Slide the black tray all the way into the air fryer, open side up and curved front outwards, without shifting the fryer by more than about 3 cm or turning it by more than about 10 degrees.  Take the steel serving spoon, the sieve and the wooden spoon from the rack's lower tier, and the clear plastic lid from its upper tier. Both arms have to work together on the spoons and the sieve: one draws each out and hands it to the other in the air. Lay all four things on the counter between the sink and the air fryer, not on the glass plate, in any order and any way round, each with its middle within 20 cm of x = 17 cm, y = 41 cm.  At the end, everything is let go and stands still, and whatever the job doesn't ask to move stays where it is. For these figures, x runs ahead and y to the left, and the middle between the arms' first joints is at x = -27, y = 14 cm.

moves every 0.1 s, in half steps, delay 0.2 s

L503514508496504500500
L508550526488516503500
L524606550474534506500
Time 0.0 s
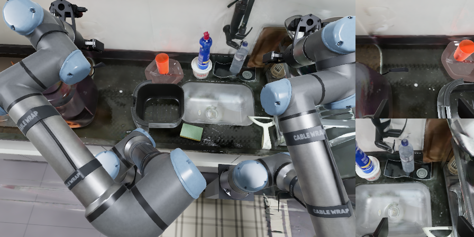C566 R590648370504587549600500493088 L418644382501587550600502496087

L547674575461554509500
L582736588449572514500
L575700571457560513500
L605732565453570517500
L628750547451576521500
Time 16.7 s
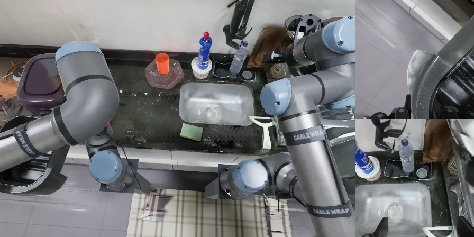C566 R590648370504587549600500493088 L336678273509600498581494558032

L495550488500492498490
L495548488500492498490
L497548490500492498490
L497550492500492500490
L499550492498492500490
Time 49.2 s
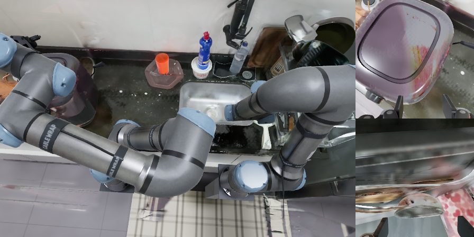C566 R655732387581553523488477597088 L383657357478591535587501550053

hold
hold
hold
hold
hold
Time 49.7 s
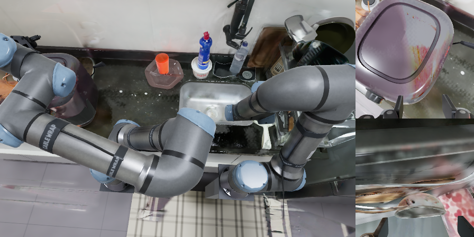C566 R655732387582553523488477597088 L383657357478591535587501550053

R512508503
R539524507496502498500
R553534510496502496500
R547532509
R534524506
R520514503
R510508501
R504504502
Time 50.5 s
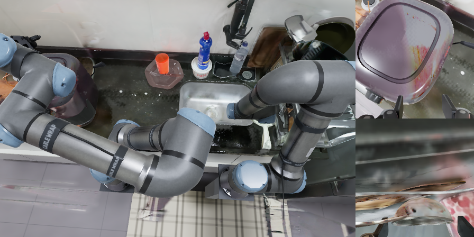C566 R662736388583552521489479597088 L383657357478591535587501550053

hold
hold
hold
hold
hold
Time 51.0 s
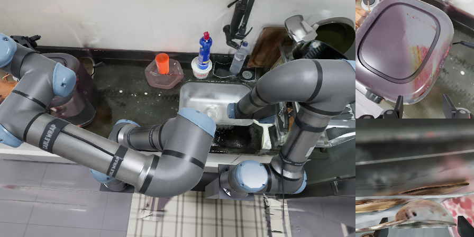C566 R662737389583552521489479597088 L383657357478591535587501550053

R500498500500500500460
R500498500500500500460
R500498498500500500460
hold
R500498500500500500460
R500500500500500500460
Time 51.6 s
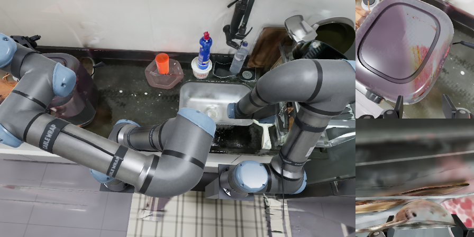C566 R662737389583552521489479597074 L383657357478591535587501550053

R500500498498500500460
hold
hold
hold
hold
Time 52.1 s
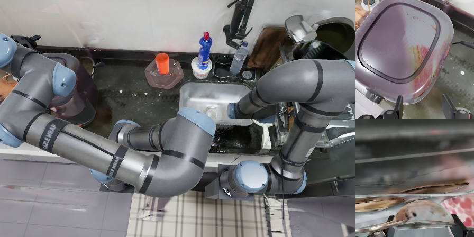C566 R662736388583552520489480597073 L383657357478591535587501550053

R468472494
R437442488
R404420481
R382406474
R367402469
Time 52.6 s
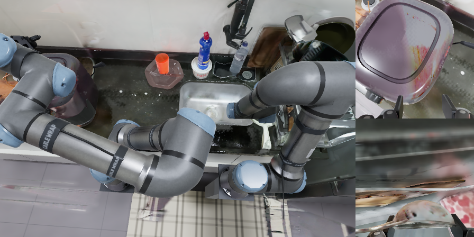C566 R658732388583553520489480597073 L383657357478591535587501550053

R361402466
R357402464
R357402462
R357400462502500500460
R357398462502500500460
